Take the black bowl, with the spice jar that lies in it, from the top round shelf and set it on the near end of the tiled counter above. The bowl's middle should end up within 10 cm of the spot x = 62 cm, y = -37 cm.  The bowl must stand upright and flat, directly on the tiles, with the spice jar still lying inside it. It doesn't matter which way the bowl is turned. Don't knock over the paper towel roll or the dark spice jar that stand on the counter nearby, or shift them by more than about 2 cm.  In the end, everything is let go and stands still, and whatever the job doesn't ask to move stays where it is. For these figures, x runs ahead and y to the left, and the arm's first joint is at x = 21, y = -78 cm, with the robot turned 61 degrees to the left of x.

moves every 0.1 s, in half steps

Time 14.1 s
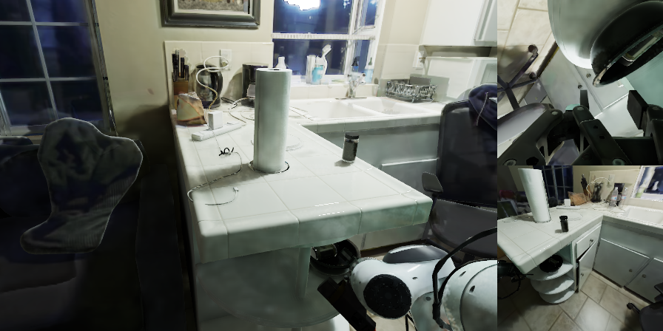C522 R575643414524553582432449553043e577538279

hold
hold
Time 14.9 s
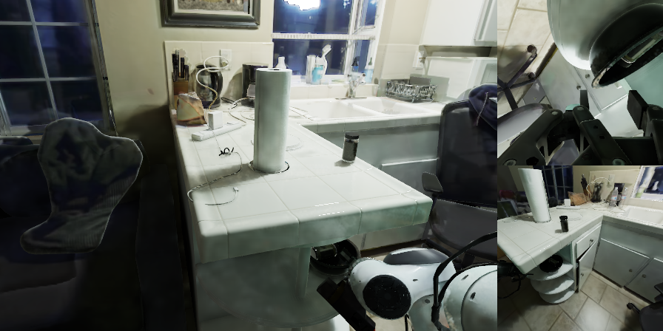C522 R575644414523553582431450552043e577539278

R503498498
R504498499
R504498499
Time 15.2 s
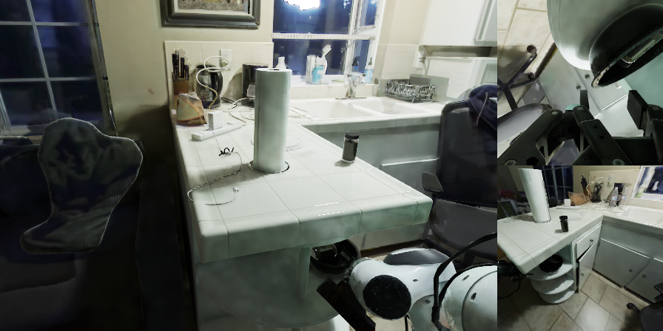C522 R575644414523553582431450552043e577539278

R504498499
hold
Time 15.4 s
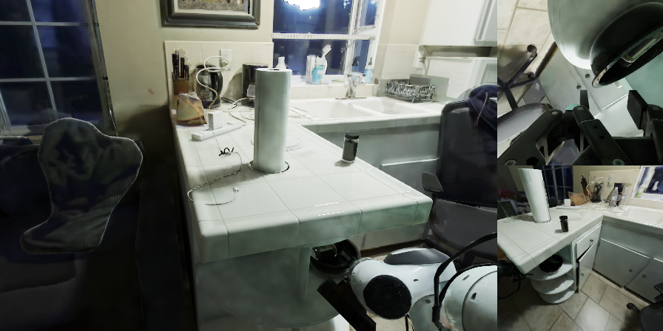C522 R575643414523553582431450552043e577539278

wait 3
R505504514
R513508528
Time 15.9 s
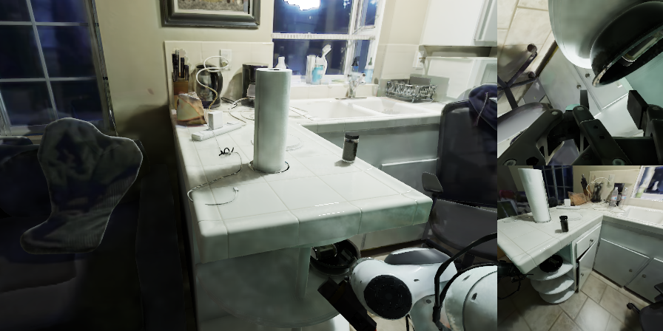C522 R576643414524553582431450552043e577539278

R522520556
R529532584
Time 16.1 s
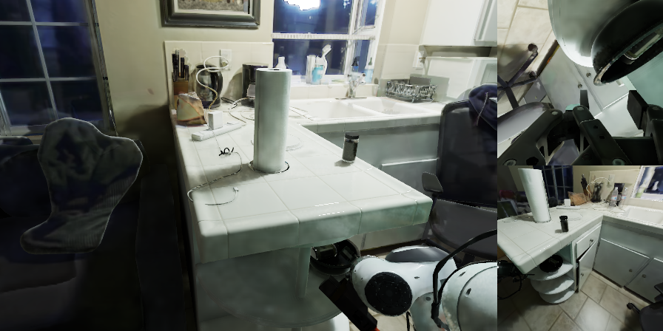C522 R577644417524553581431450553043e576540281

R532548601
R529562611
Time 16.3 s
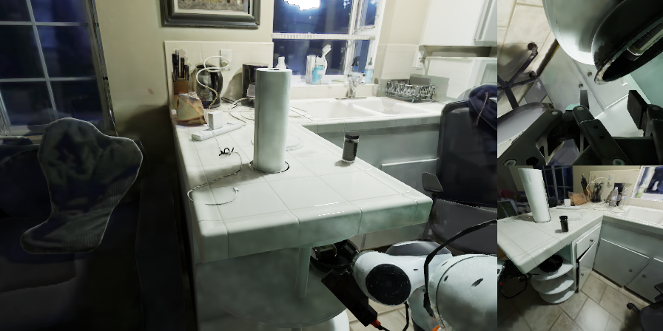C522 R581645423525553581432450553043e573543287

R521568600
R513570586
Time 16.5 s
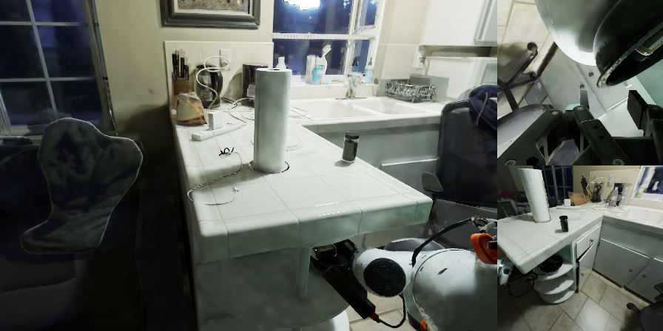C522 R583649430525553581433450554043e570548293

R504564565
R498556550500494497500
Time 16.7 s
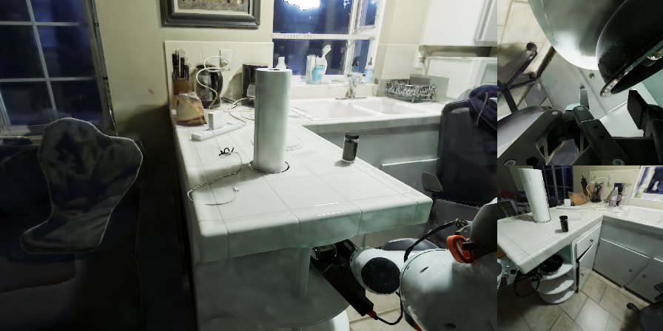C522 R584652435525553581432450554043e569552298

R494546535
R493536528
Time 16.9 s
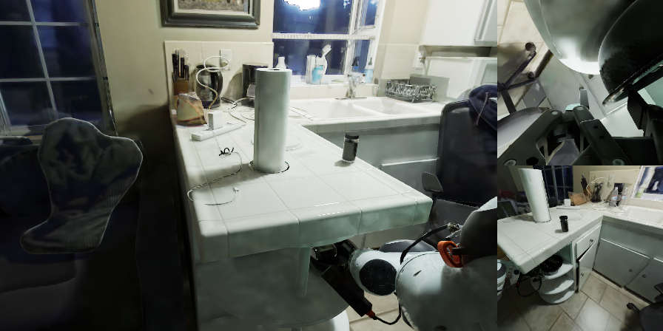C522 R585654436525553581432450553043e569554300

R495528519
R494522515
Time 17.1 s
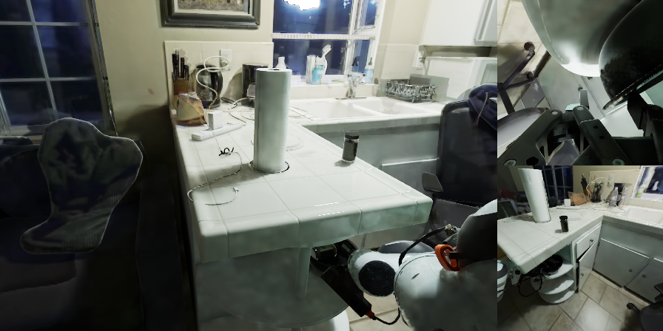C522 R584655437525552581431451553043e569556300

R494520512
R496518511
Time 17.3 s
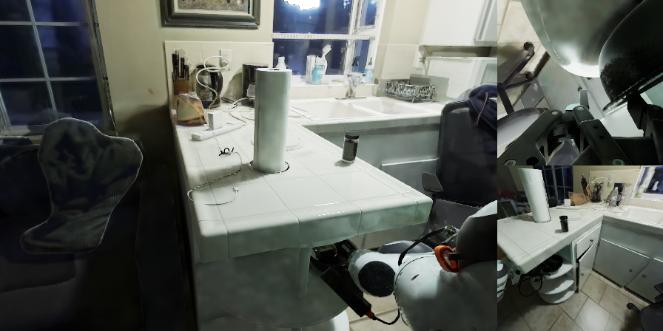C522 R584656437525552582431451553043e569556300

R496518511
R496518511
R497516510
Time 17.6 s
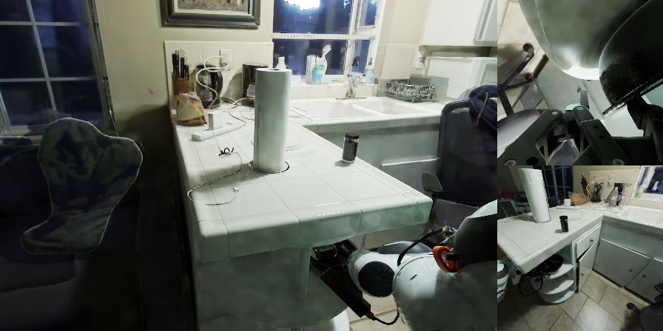C522 R584657438524553582430451552043e569557301

R498512507
R498506504
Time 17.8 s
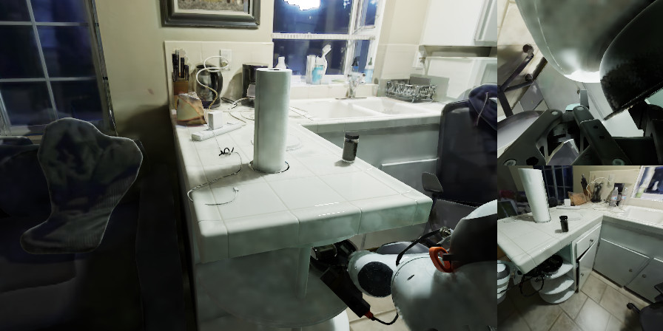C522 R584658439524553582430451552043e569558302

hold
hold
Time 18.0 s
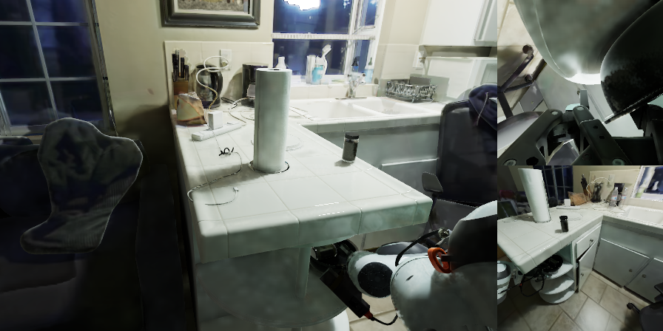C522 R584658439524553582430451552043e569558302

R499496498
R500496497
